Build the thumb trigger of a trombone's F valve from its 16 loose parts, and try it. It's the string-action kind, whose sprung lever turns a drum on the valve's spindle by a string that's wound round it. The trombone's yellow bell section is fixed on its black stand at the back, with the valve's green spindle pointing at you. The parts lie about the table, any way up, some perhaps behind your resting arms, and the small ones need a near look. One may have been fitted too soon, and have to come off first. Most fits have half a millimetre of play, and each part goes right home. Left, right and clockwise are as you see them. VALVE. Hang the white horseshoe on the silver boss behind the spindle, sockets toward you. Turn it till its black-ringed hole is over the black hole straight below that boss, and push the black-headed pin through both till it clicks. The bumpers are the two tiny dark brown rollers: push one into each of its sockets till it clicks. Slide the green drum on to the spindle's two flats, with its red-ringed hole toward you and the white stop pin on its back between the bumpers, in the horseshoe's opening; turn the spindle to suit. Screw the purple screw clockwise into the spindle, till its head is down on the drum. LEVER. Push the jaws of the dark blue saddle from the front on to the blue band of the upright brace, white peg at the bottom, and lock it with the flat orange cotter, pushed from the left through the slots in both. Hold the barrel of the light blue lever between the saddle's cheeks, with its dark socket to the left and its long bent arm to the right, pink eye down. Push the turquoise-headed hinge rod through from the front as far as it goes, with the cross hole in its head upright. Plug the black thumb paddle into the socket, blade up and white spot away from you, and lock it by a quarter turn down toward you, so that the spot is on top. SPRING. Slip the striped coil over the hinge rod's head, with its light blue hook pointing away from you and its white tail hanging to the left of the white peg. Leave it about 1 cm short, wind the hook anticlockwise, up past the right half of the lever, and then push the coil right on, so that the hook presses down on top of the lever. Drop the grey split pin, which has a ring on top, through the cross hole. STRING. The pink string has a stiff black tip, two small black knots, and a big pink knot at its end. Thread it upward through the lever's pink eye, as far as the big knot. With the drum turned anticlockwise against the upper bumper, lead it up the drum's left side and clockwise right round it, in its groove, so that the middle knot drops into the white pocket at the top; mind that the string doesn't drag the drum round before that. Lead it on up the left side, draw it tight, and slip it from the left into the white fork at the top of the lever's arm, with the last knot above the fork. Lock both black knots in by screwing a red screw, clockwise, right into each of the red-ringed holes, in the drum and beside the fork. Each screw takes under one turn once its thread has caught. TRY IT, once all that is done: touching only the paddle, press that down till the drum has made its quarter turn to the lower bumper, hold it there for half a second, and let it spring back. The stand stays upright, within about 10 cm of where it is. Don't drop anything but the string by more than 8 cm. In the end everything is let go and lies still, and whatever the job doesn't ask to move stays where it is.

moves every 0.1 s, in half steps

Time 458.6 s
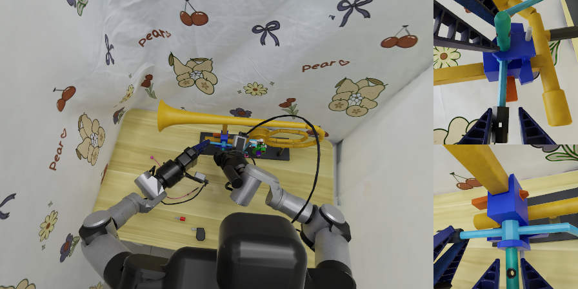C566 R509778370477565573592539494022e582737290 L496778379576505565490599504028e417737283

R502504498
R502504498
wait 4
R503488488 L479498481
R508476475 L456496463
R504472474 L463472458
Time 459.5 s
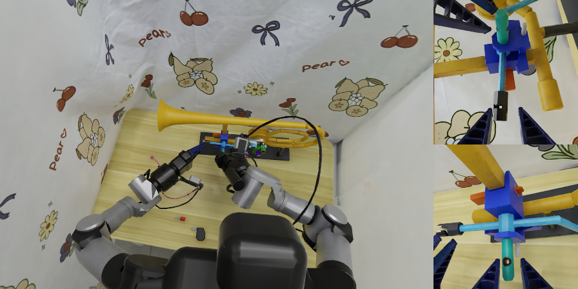C566 R511776367478565572592538494022e584737289 L491777374576506565490599504028e412735279

R502476476 L486444463
R503480480 L496438468
R501488490 L496440472500500498500
R500494498 L496434474500498494500
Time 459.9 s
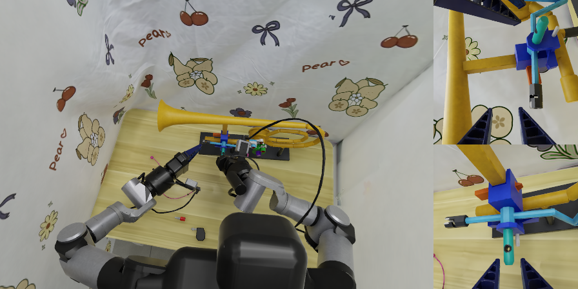C566 R511774363478565572592538494022e586737289 L489764368576505565491599503028e404730273

L499434478500498494500
L495436486497498486500
L490428493497496478500
L492456497497496486500
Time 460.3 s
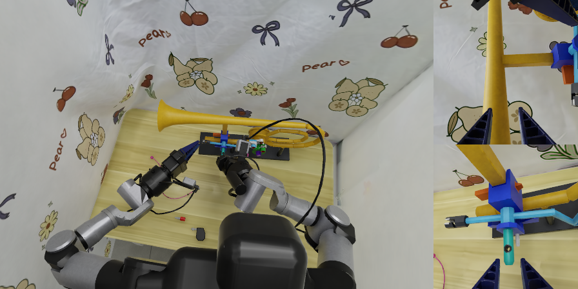C566 R511773363478565572592538494022e586737289 L487752366574499567501600501028e400727268

L490462505497494482500
L485448511494492470500
L483440517494490464500e500502496
L481444519492490464500e504506498
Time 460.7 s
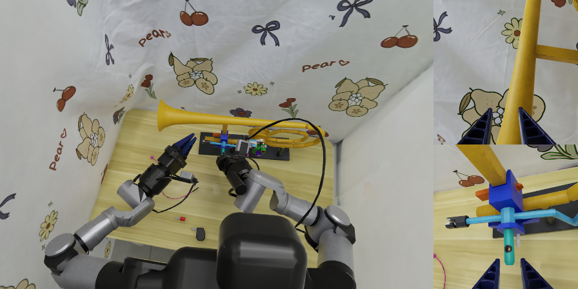C566 R511773363478565573592538494022e586737289 L484741369568487572522597497028e401728266

L479448517492492464500
L473448520494490464500
L469454520494488464500
L467456518494488462500
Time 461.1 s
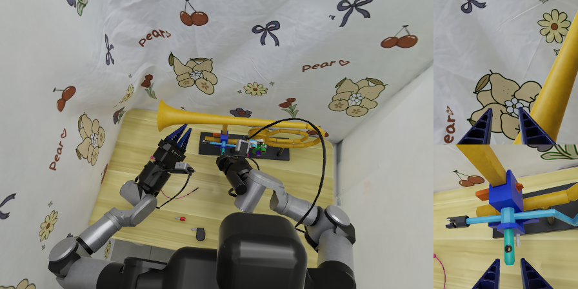C566 R511773363478565573592538494022e586737289 L478732373557474578548588494028e403733264

L461460518492488462500
L457462519492488464500
L455468519492488464500
L455472517492488464500
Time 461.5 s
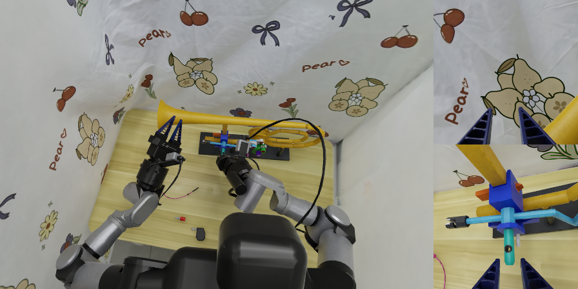C566 R511773363478565573592538494022e586737289 L470724377542466584570571494028e407738261

L453476517492488464500e513518491
L451480515492488464500e514516493
L451484515492488464500
L449488513492488464500
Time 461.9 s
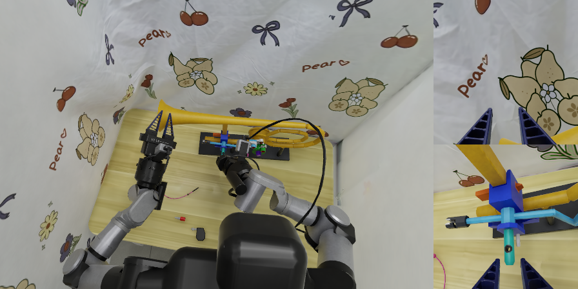C566 R511773363478565573592538494022e586737289 L459721381525464590587549496028e410742259

L447492511492488466500
L445496512492488466500
L444502510490486465500
L446506507490486465500
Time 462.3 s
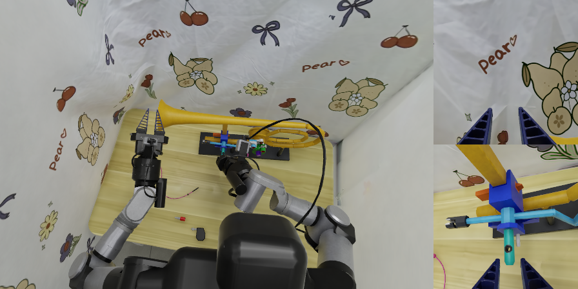C566 R511773363478565573592538494022e586737289 L448722383507467594597525502028e413745257

L450512505490488465500
L450516505488488467500
L454520503488488467500
L456522503488488467500
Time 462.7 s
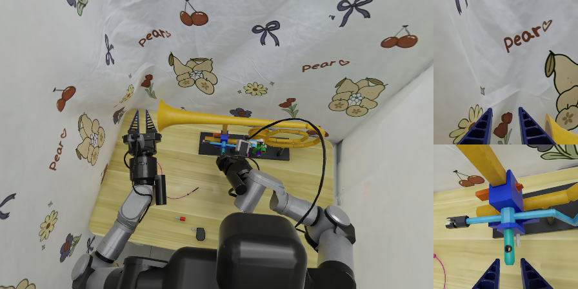C566 R511773363478565573592538494022e586737289 L438726385491476597600499509028e415747257

L458528501488488467500
L460530499488488467500
L464534496486490465500
L468536494486490467500
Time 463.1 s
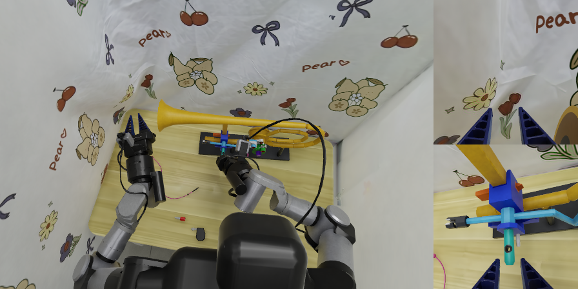C566 R511773363478565573592538494022e586737289 L430734384479490597595475518028e416747257

L471540490486488467500e516512493
L475544490486490467500e516514493
L479546487484490467500
L481548485484490467500
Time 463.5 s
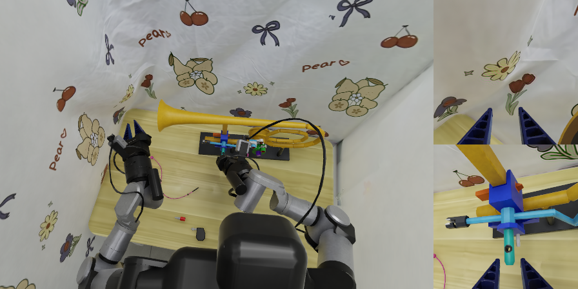C566 R511773363478565573592538494022e586737289 L426744382472508596585455529028e418749256

L491546485484492467500
L493550480482492467500
L499550478484494467500
L503550478482494467500
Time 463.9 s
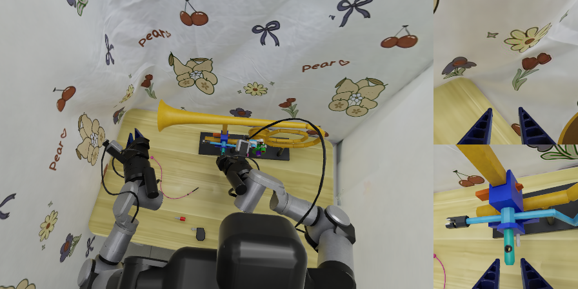C566 R511773363478565573592538494022e586737289 L426755378472528592570440539028e418750255

L508550473480494467500
L514544473482494467500e514510495
L520544471482496467500e516510493
L524544468482496467500
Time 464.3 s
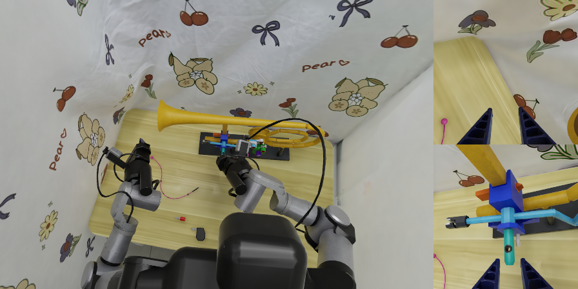C566 R511773363478565573592538494022e586737289 L430765372479547586552431551028e420751254

L530542466482498469500
L536540464480500469500
L540536461480500467500
L542530461480500467500
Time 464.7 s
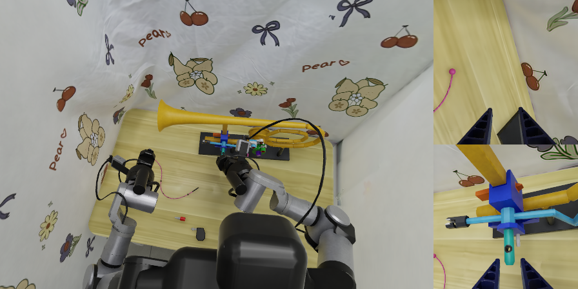C566 R511773363478565573592538494022e586737289 L439774364493563577534429561028e421752253

L546526459480502469500
L547520457482504469500
L526512474489502483500
L526508474489502485500
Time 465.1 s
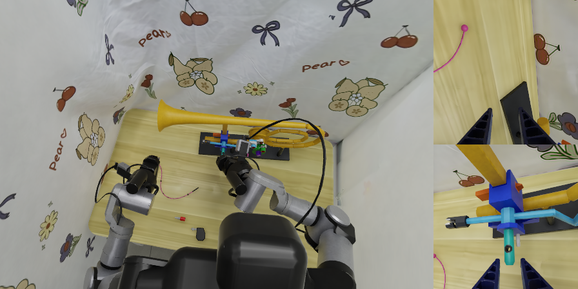C566 R511773363478565573592538494022e586737289 L447778357507572569523431569028e422752252

L548508461484506475500
L534506470489504481500
L532502470489504483500
L547500457484506475500
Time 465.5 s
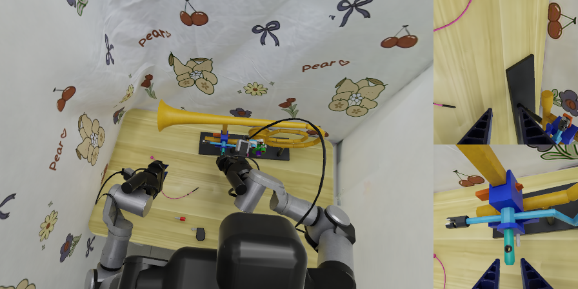C566 R511773363478565573592538494022e586737289 L457779350522576561515435575028e422752251

L534498468489504481500
L532496468489506483500
L547492455487510477500
L536492464489508481500e513508491
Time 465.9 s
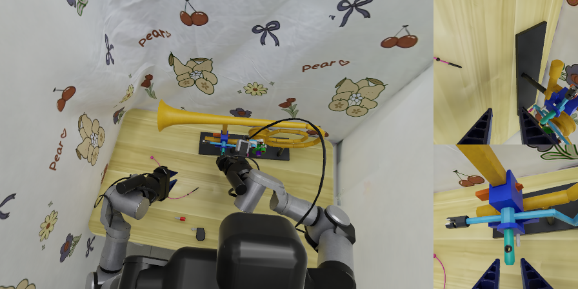C566 R511773363478565573592538494022e586737289 L466777342538576553509440580028e423753249

L534488464489506483500e512506493
L542482461489508481500
L538484462491510483500
L519492479495504490500
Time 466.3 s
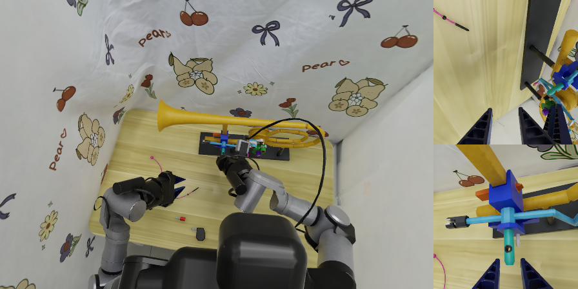C566 R511773363478565573592538494022e586737289 L474774335550574545507445583028e424754248

L515494483496504492500
L519492479493506490500
L517494481495504490500e490494493
L515494483496502492500e489494491
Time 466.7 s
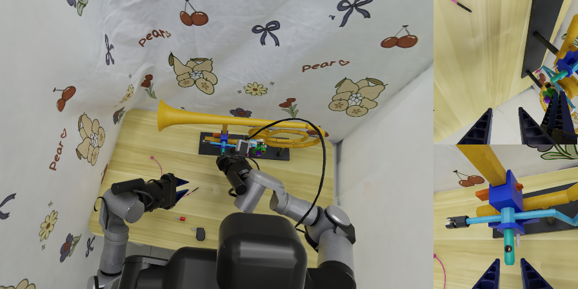C566 R511773363478565573592538494022e586737289 L477772331556572541505447585028e424753247

L513498483496502494500
L511496487498504496500
L509498489498504496500
L507498492498502496500
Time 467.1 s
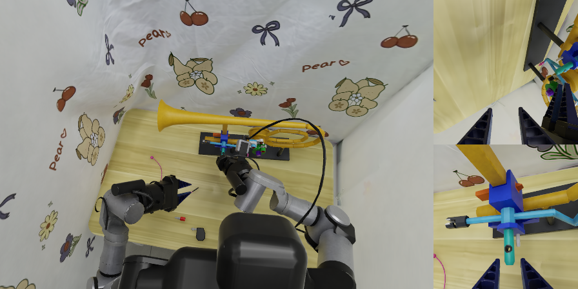C566 R511773363478565573592538494022e586737289 L479772329560570539505448586028e423753247

L505498492498502496500
L505498490e490494497
L505498492498502498500e490494497
L506500494
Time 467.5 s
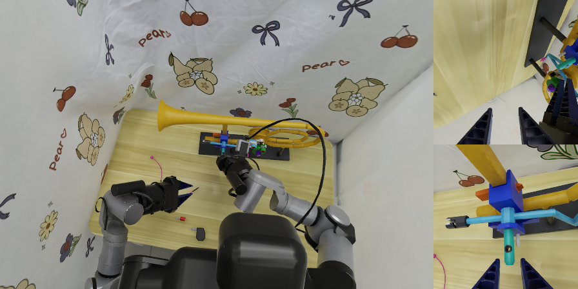C566 R511773363478565573592538494022e586737289 L481771328561569538505449586028e422753246

hold
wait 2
R498502498e498500500
R496510492500494496500e498502498
R493520482497488490500e498506496
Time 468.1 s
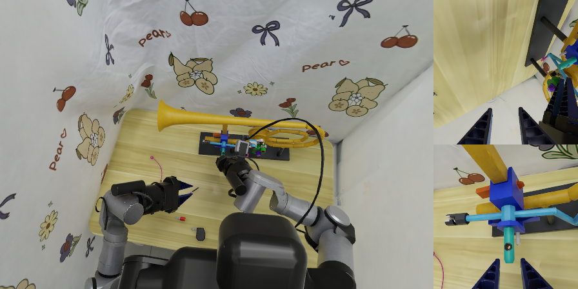C566 R511774362477566572593536497022e586738288 L481771328562569537505450586028e422753246

R490530473495482486500e497508492
R486536465495476484500e499510490
R483544457495472482500e499512488
R479548449495466480500e499514486
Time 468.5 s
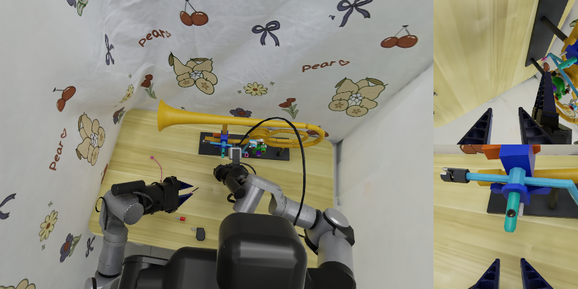C566 R508782355473571565596523514022e586740286 L481771328562570537505450586028e422753246

R476550441493462480500e499516482
R478552437493458480500e499518480
R476552431495454480500e499518480
R475552425495454482500e499518480
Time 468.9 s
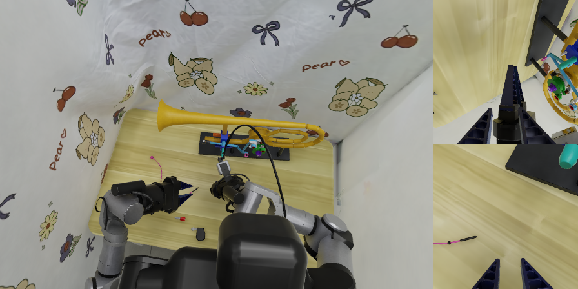C566 R504793342466579552589510544022e585743282 L481771328562570537505450586028e422753246

R473552422495452484500e499518480
R475550419495450484500e497518478
R475546417495448486500e495518478
R475542417495450488500e497516478
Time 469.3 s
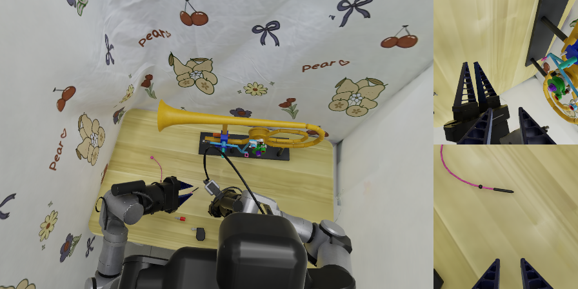C566 R499803325459584534566502575022e585747278 L481771328562570537505450586028e422753246

R477538419497452492500e497516478
R477532419498452494500e499514478
R479528421498454496500e497514480
R479524427498458498500e495512480
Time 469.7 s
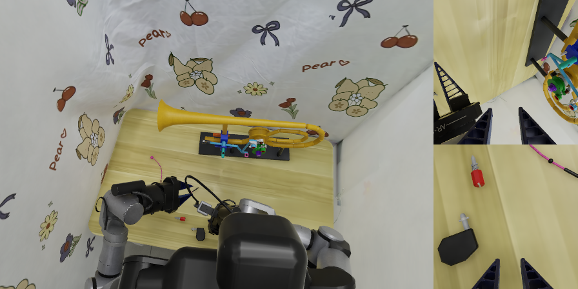C566 R495810309454587518536500593022e585749274 L481771328562570537505450586028e422753246

R482520431498462498500e495512482
R482516439500466500500e495510484
R485512449500470502500e497508486
R487508459498476502500e497506490
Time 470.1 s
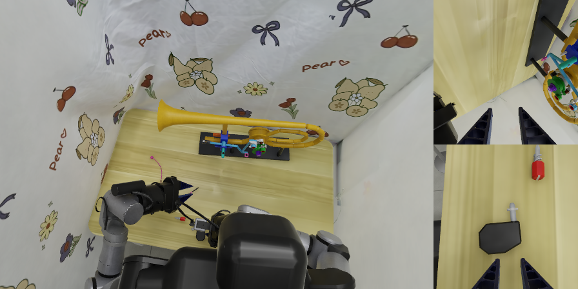C566 R492813297451587506512500599022e585751271 L481771328562570537505450586028e422753246

R490506471498484502500e497504492
R495504482500492500500e498504494
R497502490e498502498
R498500496
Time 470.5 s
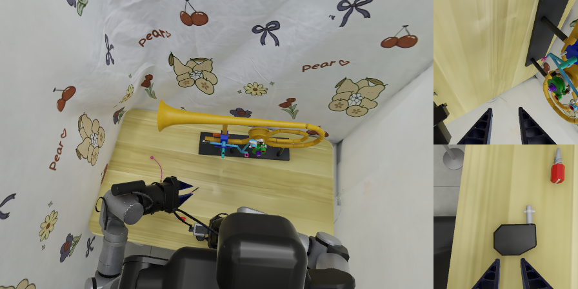C566 R491814294450587503507501600022e584752270 L481771328562570537505450586028e422753246

hold
hold
hold
R494508504500500500520
R492516506500500500520
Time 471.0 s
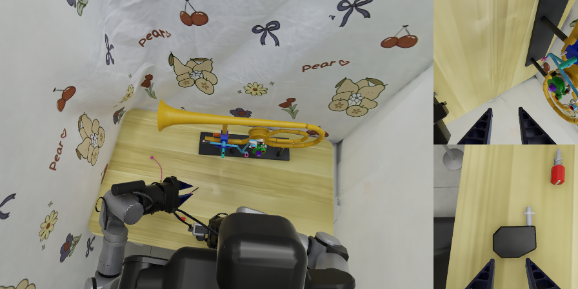C566 R491814294450587503507501600036e584752270 L481771328562570537505450586028e422753246

R493518508500500500530
R493518508500500500521
R490518505500500500513
R492518503
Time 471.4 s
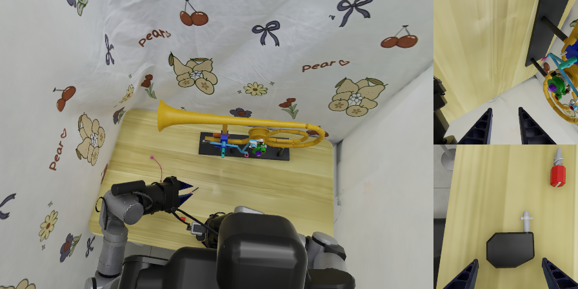C566 R489818296450587503507500600063e582752270 L481771328562570537505450586028e422753246

R494516502
R494512500
R494512498e497494512
R494512500e497494512
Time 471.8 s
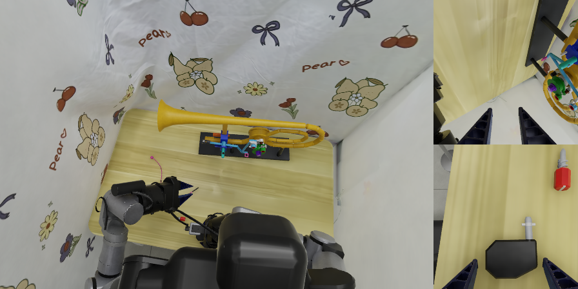C566 R487820296450586503507500600064e580752271 L481771328562570537505450586028e422753246

R498512502
R496508500
R498504500
hold
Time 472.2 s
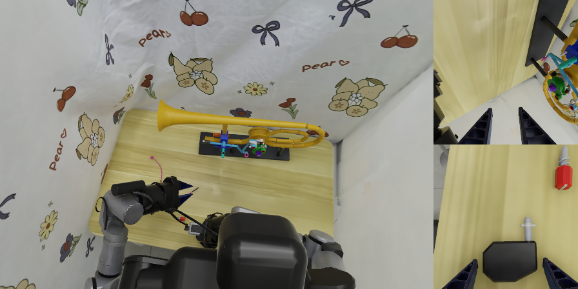C566 R487822296450587503507501600064e580752272 L481771328562570537505450586028e422753246

R500502500500500500460
R500502500500500500460
R500500498500500500460
R500500498500500500460
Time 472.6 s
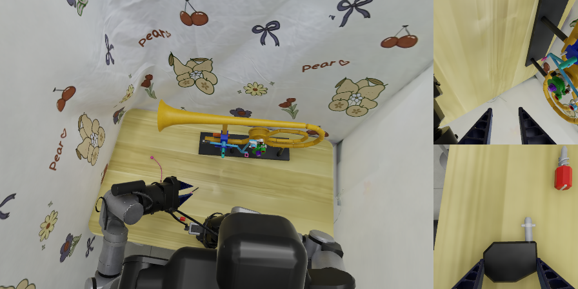C566 R487822296450587503507500600051e580752272 L481771328562570537505450586028e422753246

R500500498500500500460
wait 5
R502472502
R502442504500502502490
R505440522501514510490
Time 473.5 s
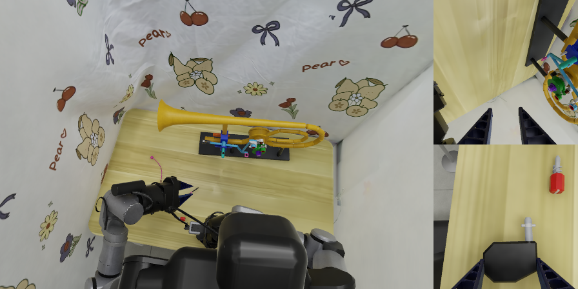C566 R487815296449586504509501600051e582751272 L481771328562570537505450586028e422753246

R514456527501522516490
R520470531499528520490
R520472533499530522490
R522476537499532522490
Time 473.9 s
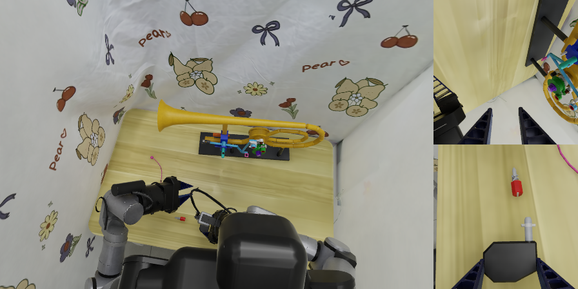C566 R491808303439578515529504595051e590752265 L481771328562570537505450586028e422753246

R522476535499532522490
R524476535499532522490
R524474535499532522490
R524474537499532522490
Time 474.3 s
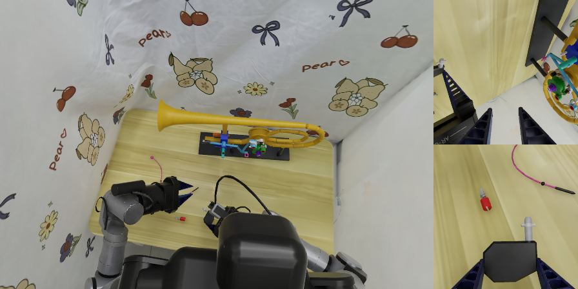C566 R496803310432567530550512586051e596753254 L481771328562570537505450586028e422753246

R524476537499532522490
R526476536497532520490
R526476534497532520490
R524474537499532522490
